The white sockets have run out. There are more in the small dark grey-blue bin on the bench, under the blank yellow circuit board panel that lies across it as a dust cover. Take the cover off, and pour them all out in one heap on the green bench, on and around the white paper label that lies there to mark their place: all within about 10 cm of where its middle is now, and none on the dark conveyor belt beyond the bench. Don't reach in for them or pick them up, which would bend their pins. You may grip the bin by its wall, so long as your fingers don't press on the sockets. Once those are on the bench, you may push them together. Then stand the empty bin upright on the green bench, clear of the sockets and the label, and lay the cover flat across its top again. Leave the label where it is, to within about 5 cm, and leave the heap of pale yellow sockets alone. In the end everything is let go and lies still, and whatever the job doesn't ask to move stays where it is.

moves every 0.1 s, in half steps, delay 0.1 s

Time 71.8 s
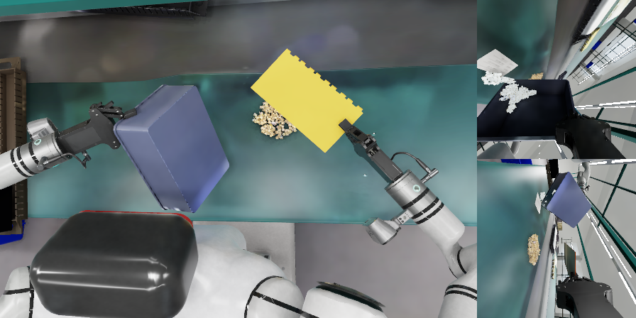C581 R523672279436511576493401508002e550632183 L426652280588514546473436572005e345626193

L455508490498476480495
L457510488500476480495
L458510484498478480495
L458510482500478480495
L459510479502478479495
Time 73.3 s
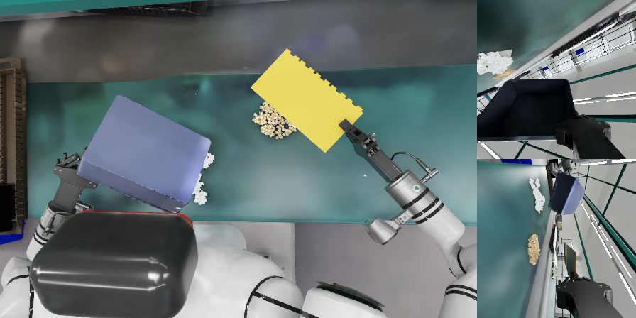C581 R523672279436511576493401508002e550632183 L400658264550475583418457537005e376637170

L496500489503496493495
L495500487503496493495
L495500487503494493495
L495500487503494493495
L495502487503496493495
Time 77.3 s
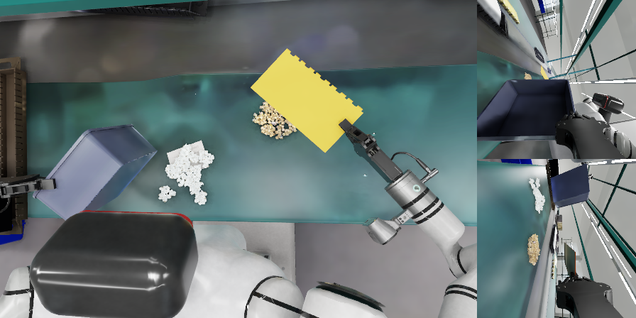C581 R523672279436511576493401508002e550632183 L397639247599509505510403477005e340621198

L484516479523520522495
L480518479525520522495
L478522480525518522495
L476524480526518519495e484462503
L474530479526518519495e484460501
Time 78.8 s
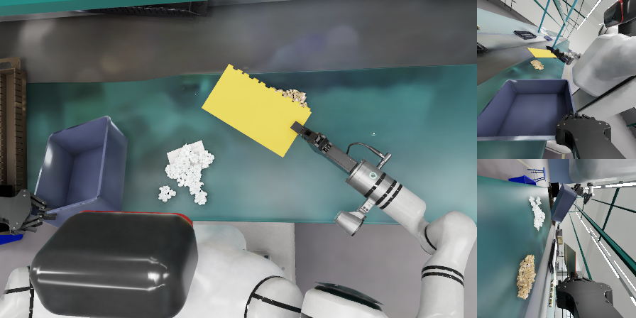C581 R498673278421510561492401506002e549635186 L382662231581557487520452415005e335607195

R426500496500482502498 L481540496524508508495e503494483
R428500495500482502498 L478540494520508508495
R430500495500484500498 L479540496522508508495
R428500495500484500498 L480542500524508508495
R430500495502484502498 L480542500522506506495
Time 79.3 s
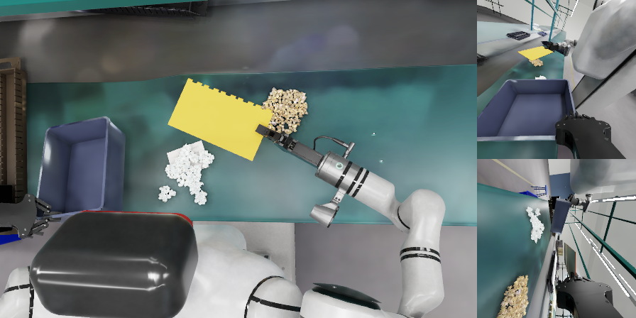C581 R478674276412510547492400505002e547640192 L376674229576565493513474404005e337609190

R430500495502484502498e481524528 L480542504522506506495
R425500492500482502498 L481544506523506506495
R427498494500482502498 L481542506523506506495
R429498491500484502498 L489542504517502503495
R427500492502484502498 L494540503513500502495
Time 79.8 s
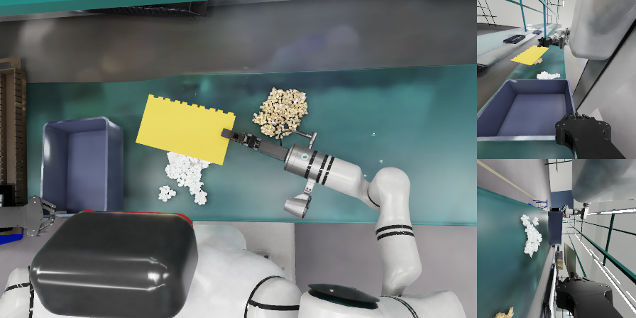C581 R460674274406509534492400504002e543644200 L372684230573569501507494400005e340613187

R429500489502482502498 L496538503511500502495
R429500491500484500498 L498532502507498503495
R427500490500484500498 L498528502
R429498489500484502498e468518537 L498524502
R431502489500484502498e465516541 L499520504
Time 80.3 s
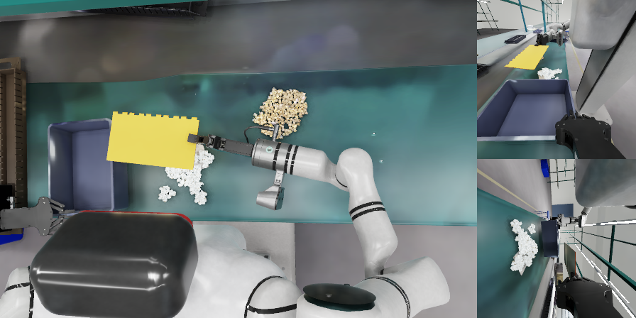C581 R442675272402508519492400502002e538648210 L372692230572569505508498400005e342617186

R428500485500482502498 L499518504504500501495
R430500485500482502498 L498518502
R430500487500484502498 L498510502
R426502486502482500498 L498504502
R428500485502482500498
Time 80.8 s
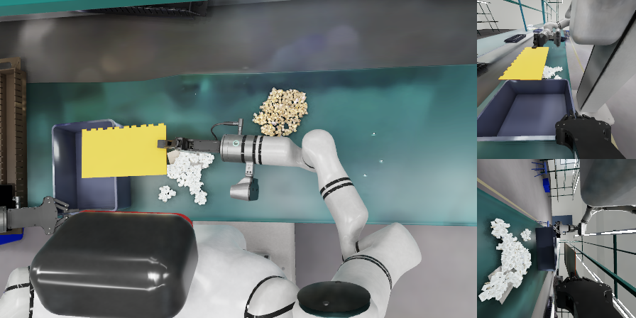C581 R427676269400508506493400501002e531650219 L372695230572569505508500400005e342619187

R428502485500490502498
R426504486
R434504486e471502518
R435506488e469500520
R435514492
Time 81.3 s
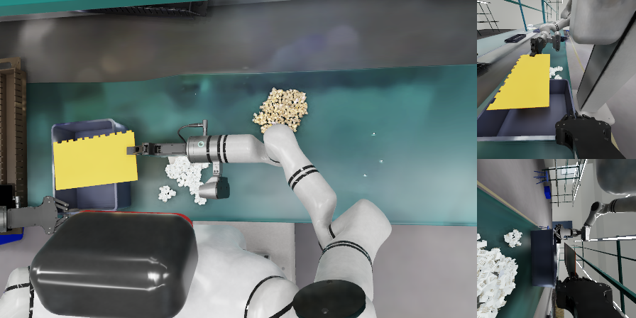C581 R408678265400507500493400500002e521651227 L371695230572570506508500400005e342619187

R448508492
R462516491499498494498
R470526493500500488498
R475526495500500490498e499492525
R481514496501498494498e501490526
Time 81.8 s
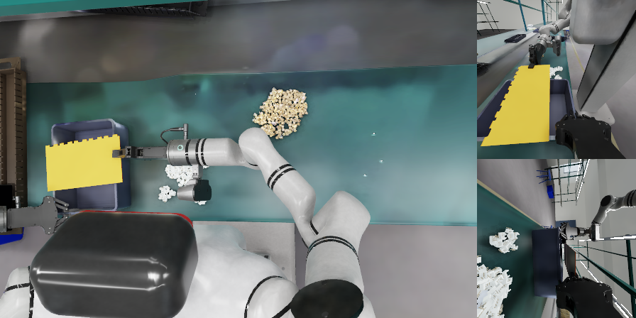C581 R399683264401512500488401500002e515652230 L371695230572570506508500400005e342619187

R494518503500500492498
R498520502501500494498
R498520498501500494498
R500522498500500492498
R500524498500500492498e508492519
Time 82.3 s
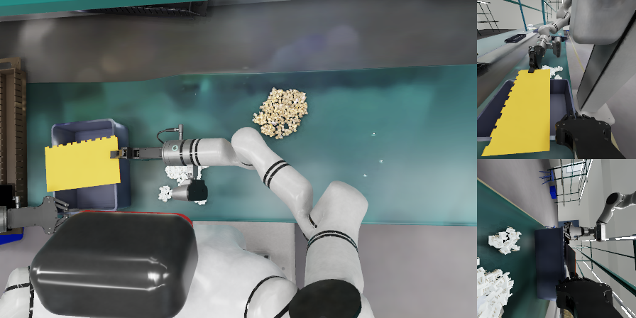C581 R397686264401517499483401501003e515650233 L371695230572570506508500400005e342619187

R500524500501500494498e506490521
R502524502501500494498
R505518503501500494497
R504514501
R504512501
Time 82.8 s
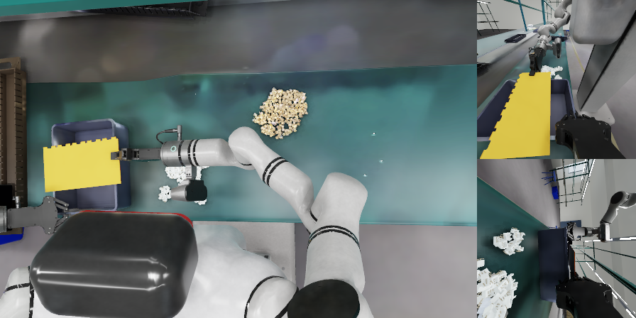C581 R396688264402519499481402500004e515649236 L371695230572570506508500400005e342619187

R504512501
R504512501
R504512501
R504510501
R502508502
R502506502
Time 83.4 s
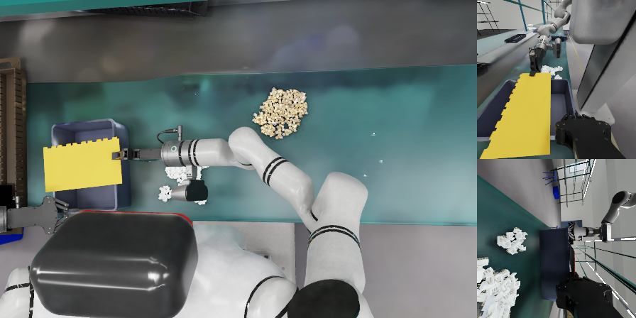C581 R397689264402520499480402500004e516649236 L371695230572570506508500400005e342619187

hold
hold
hold
R500500500500500500531 L500500500500500500515
R500498500500500500531 L500500500500500500515
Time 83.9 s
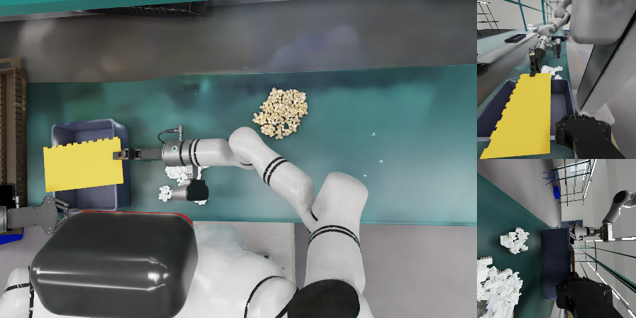C581 R397691264402522499478402500011e516649236 L371695230572569506508500400007e342619187

R496490499500500502524 L500500498498500500511
R495490497498500502506
R497494496
R498494498
hold
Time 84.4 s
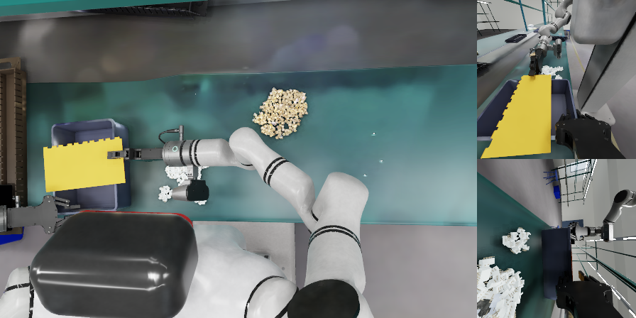C581 R397690264402521499479402500034e516649236 L371695230572570506508500400018e342619187

hold
hold
R523494506 L504472501
R549490509 L507446505
R565488518 L507452507493496505500
R567484522500504500500 L509468504485492509500
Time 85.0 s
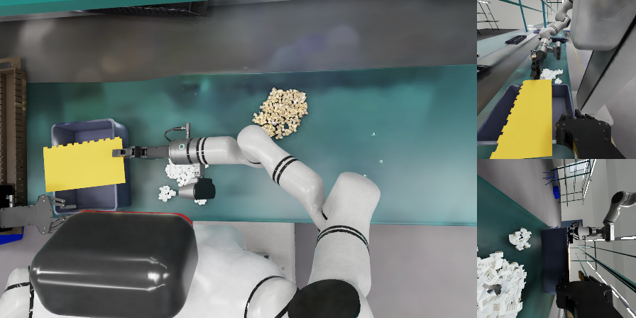C581 R403687265402521499479402500034e521648236 L373689231571570505509498400018e342615185

R564480524 L509474506486492511500
R564480524500510500500 L512478508484492511500
R564476528502514500500 L514482508484492513500
R563480529500516498500 L514486508484492513500
R563480531500516498500 L514488508482492514500
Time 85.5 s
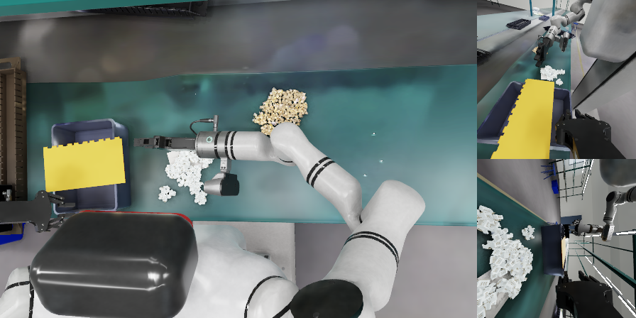C581 R420681272402520508480402502034e537644232 L377682232563578498519482404018e339609185

R565478530500516500500 L518490509482492514500
R563482531500516498500 L518490509484492513500
R563482529500516498500 L518492509484494513500
R565480530502518500500 L520494508485494515500
R563482529500518500500 L520494508485494515500
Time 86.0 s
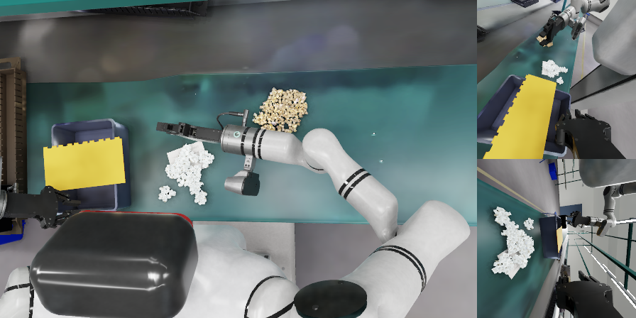C581 R434675278404520520480402504034e547640226 L382680234554583489530469410018e336605191

R564482526500516498500 L522494508485494515500
R566482526500516498500 L522494510485494515500
R564484526500516498500e520488457 L522496510487496515500
R564486524500516500500e516490456 L524498510487496515500
R567486520502516500500 L528498507485494517500
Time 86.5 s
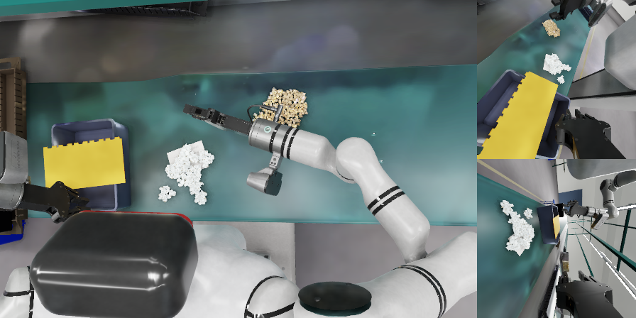C581 R450670285408521534481402507034e554636216 L388679235543588479542460419018e333603204

R565486520498514500500 L526496507487496515500
R565486518500514500500 L528498509489496514500
R567486520500516500500 L532502508487494517500
R564488516500516498500 L532500506487496515500
R566488516500514498500 L534502506489496516500
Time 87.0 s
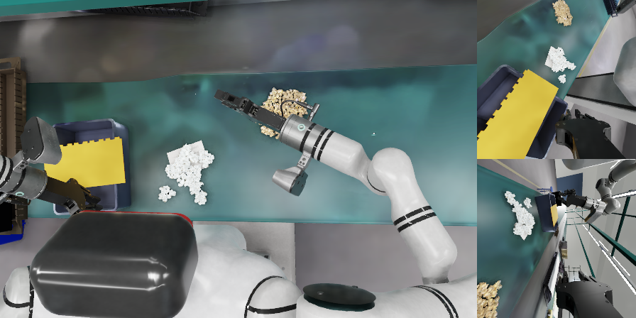C581 R468665291415521548482402510034e559632206 L395679236530590467556456430018e335605225

R569490517500516500500e501494461 L536504505489494518500
R566492516500516500500e497498462 L536504505489496516500
R561494511498514500500 L541508502488494521500
R561494511498514500500 L549512499486490525500
R538498507500508498500 L555518498489490527500
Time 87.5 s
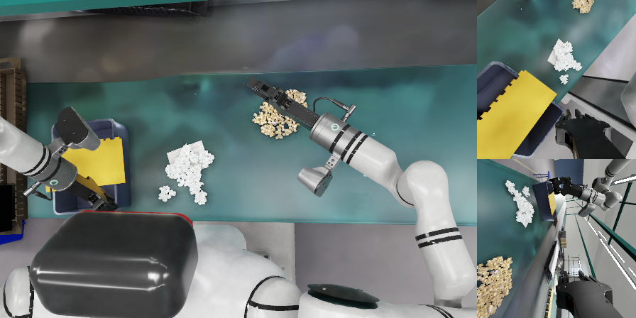C581 R485662296422520559484402513034e560629199 L404681236514590458573462443018e347610245

R512502500 L552522496489490529500
L551526490491488528500
L549532489495486527500
L540538484495486527500
L535544483497484527500
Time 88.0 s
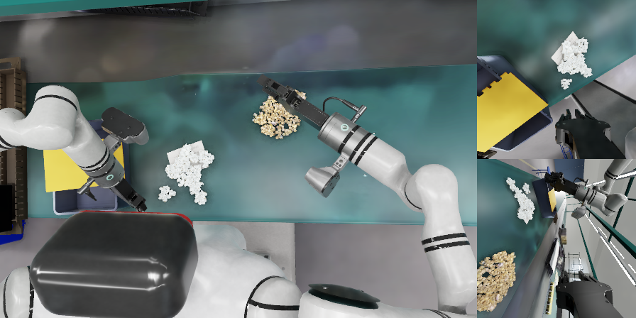C581 R486662296423521560483402513034e560628197 L414688234497588453588479456018e365616260

L527548483499482527500
L521550484499482527500
L514528489499490515500
L510524490499498504500
L505532493500496502500
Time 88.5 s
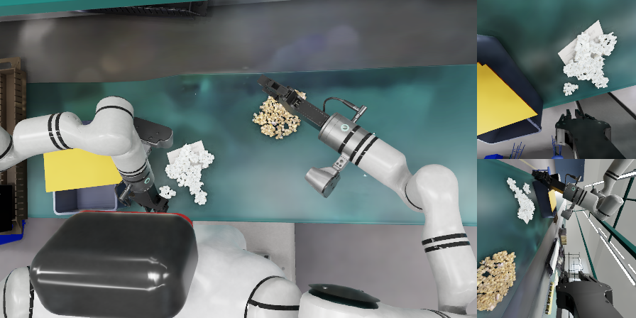C581 R486662296423521560483402513034e560628197 L418699231485586451595499469018e379622263

L506534491498496502500
L505522493
L505516495
L504518497
L504518497
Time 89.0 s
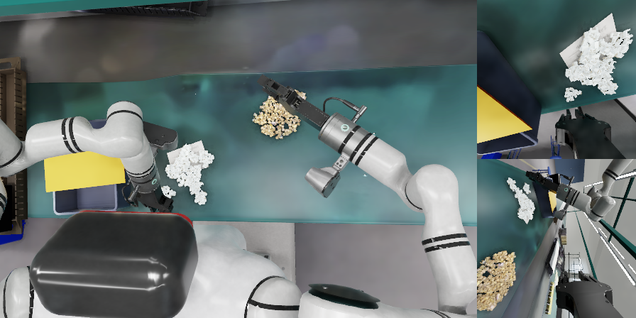C581 R486662296423521560483402513034e560628197 L418705231485586451596500471018e380625261

L504514497
L504514497
L503516495
L503512495
L504506497
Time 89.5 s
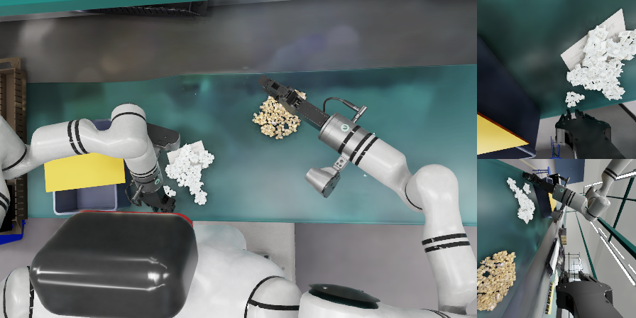C581 R486662296423521560483402513034e560628197 L418709231485586451596500471018e381627260

L504502497
L504500497
L504500497
L504500497
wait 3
L503500506
L504500511
L506500519
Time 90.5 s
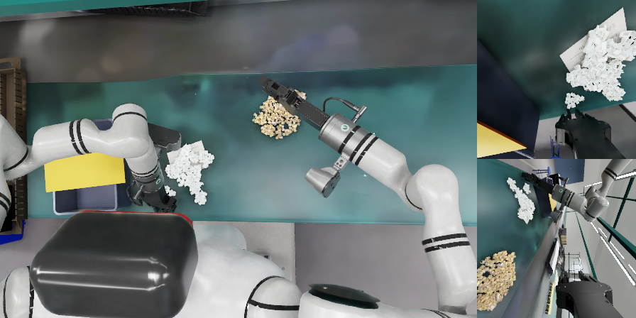C581 R486662296423521560483402513034e560628197 L419709232485586450596500471018e382627261

L506500523
L509498525
L509498525
L509498525
L507498525
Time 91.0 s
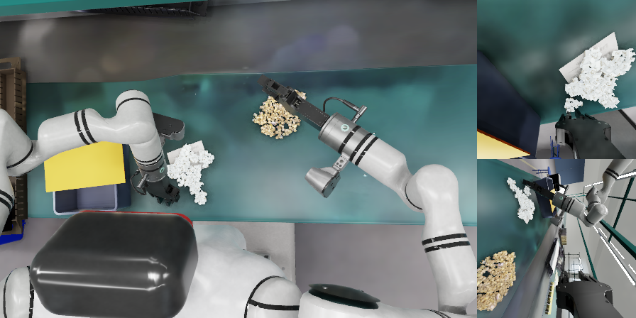C581 R486662296423521560483402513034e560628197 L421709237485586450596500471018e385626262

L506498521
L505500517
L502496489500498500500
L499494465502496500500
L513494451500486500500
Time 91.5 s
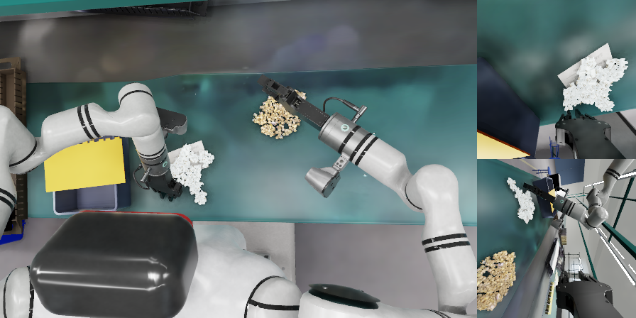C581 R486662296423521560483402513034e560628197 L422709238486586450596500472018e387626262

L529494448500476500500
L520496468500486500500
L534500477500486498500
L557500477500476500500
L543498482500486498500
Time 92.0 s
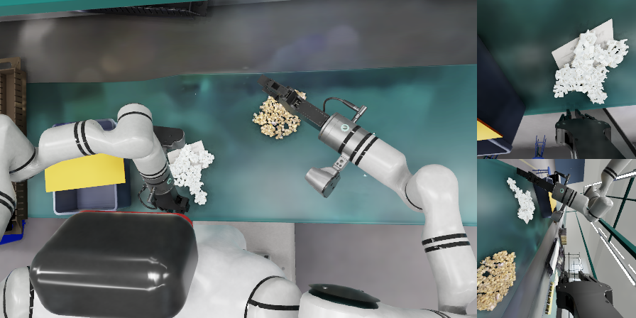C581 R486662296423521560483402513034e560628197 L432708228495586449600501492018e385629259

L545502491500486498500
L562506496500478500500
L548504497500486500500
L533504504500494500500
L533506514500494500500
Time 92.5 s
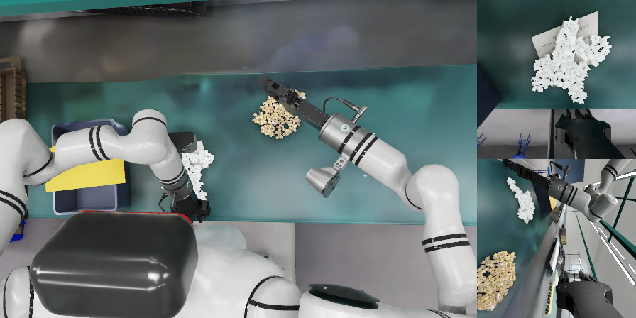C581 R486662296423521560483402513034e560628197 L443709227502585448600501505018e390631259

L522504520e519484515
L505500524e507478517
L493500530
L493500528
L495498527
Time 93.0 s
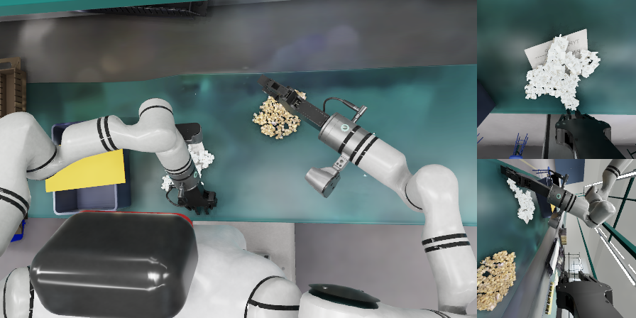C581 R486662296423521560483402513034e560628197 L445709232503585448600500506018e393629261

L495498525
L495500517
L495500515
L495500517e500484512
L494500520e500482512
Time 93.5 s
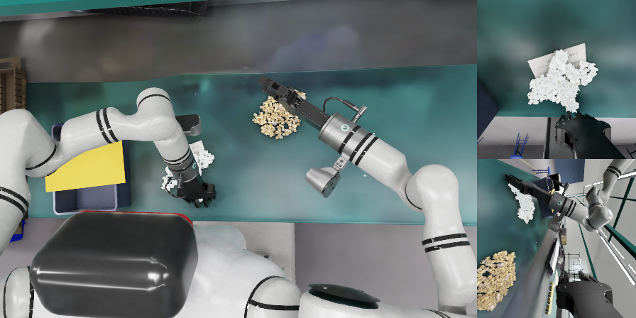C581 R486662296423521560483402513034e560628197 L445709236503585448600500506018e394628262

L495500517
L495502517
L496502519
L497500515
L499498506
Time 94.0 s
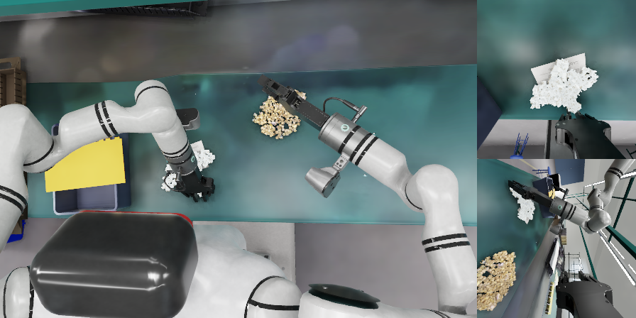C581 R486662296423521560483402513034e560628197 L444709239503585448600500506018e394626263

L499500504
L499500504
L499500504
L499500504
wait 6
L500486480502500500517
L500470459502500500517
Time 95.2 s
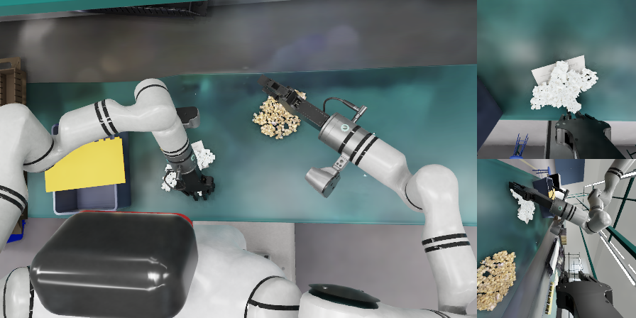C581 R486662296423521560483402513034e560628197 L444709239503586449600500506021e394625264

L483442465500506498510
L464420480500508500500
L445416500502516502500
L433422513502526500500
L423434521504528499500
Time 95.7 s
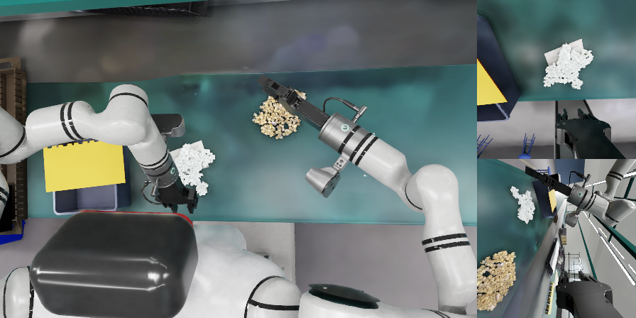C581 R486662296423521560483402513034e560628197 L436692234499586449600499497034e386618266

L417440522504526501500
L425454521502522502500
L442470515502516502500
L455478509502512502500
L463482507500510500500
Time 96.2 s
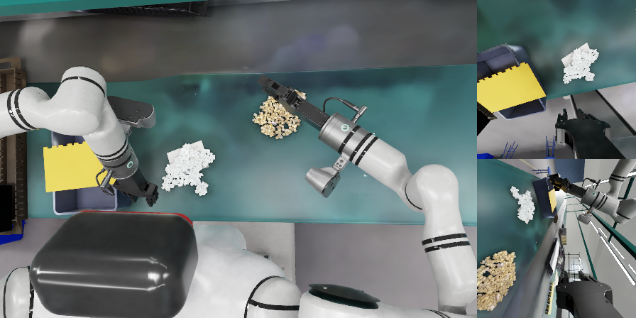C581 R486662296423521560483402513034e560628197 L417679239488588454597500475034e376608268

L476488505500506500500
L480492502500504500500
L480492500500506500500
L480494502
L486494501498504500500
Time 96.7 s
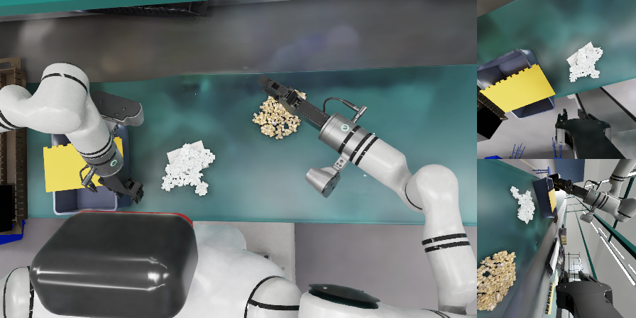C581 R486662296423521560483402513034e560628197 L412677241486588455595500470034e372606267

L486494501498504500500
L486494501500504500500
L485494499
L489496498500504500500
L495498497
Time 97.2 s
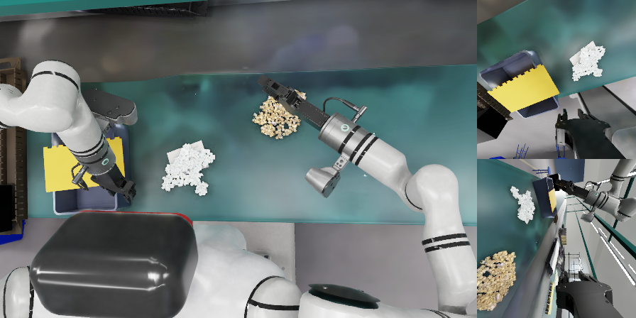C581 R486662296423521560483402513034e560628197 L408676242484588456594500467034e371605267

hold
hold
hold
hold
hold
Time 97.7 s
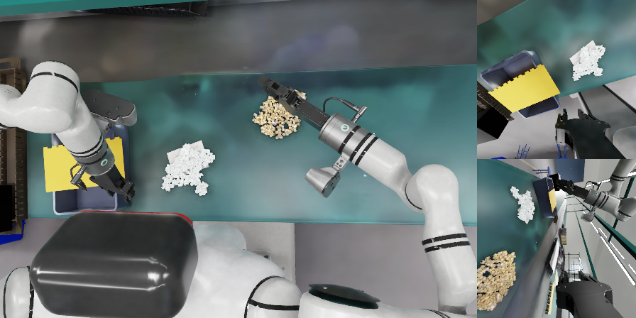C581 R486662296423521560483402513034e560628197 L408675241484588456594500466034e371605267

hold
hold
hold
hold
hold
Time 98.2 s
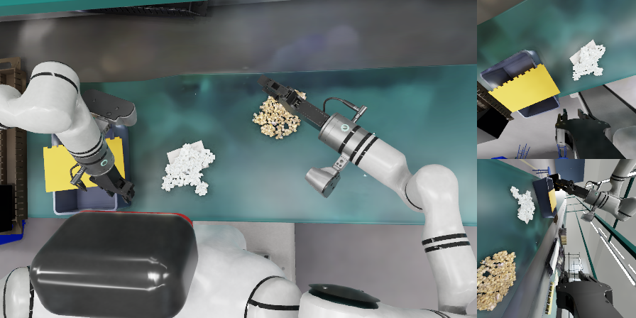C581 R486662296423521560483402513034e560628197 L408675241484588456594500466034e371605267

hold
hold
hold
hold
hold
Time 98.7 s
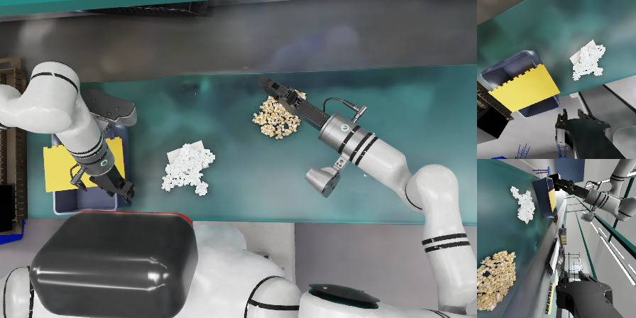C581 R486662296423521560483402513034e560628197 L408675241484588456594500466034e371605267

done
